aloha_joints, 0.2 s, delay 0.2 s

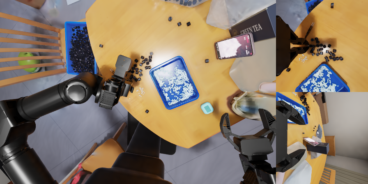R joints 25 -9 -47 -160 -25 63 38, 366 -338 199, 92 25 -31, 26 -97 -1, 94. L joints -92 36 -103 -100 163 40 72, 388 87 36, 0 0 -100, -29 -96 0, 1. Camera 501 -91 695, -23 19 -96, 4 -98 -20
[-1.604, 0.634, -1.800, -1.754, 2.839, 0.705, 1.265, 0.02, 0.429, -0.151, -0.825, -2.793, -0.441, 1.101, 0.669, 1.00]

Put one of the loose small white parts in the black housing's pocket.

[-1.594, 0.608, -1.803, -1.703, 2.825, 0.729, 1.247, 0.00, 0.429, -0.151, -0.825, -2.793, -0.441, 1.101, 0.669, 1.00]
